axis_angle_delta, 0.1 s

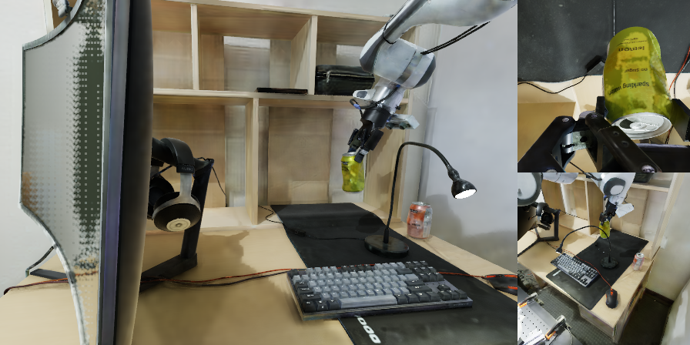R 739 -3 277, 6 41 -91, -99 10 -2, 64. Camera 23 414 351, 97 -16 -15, -16 -99 1

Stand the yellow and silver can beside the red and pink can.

position: 0.3 -4.4 0.1; rotation: 0.42 -0.03 -0.91 5.0; gripper: 6.4
